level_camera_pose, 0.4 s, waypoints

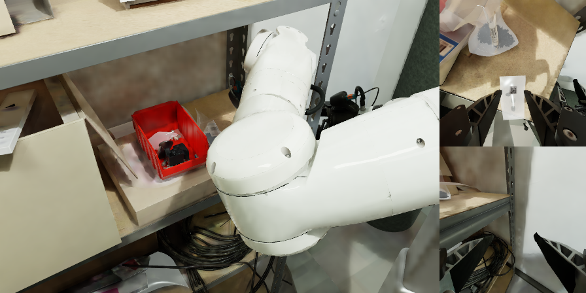R 217 647 802, -82 33 46, 49 2 87, 78. L 89 566 622, -4 96 28, 53 -22 82, 41. Camera 599, 0 68 74, 100 0 0
R554662450418533546549502587078 L522641406496596528553478582041

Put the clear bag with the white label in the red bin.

L518636399486591538560477577037
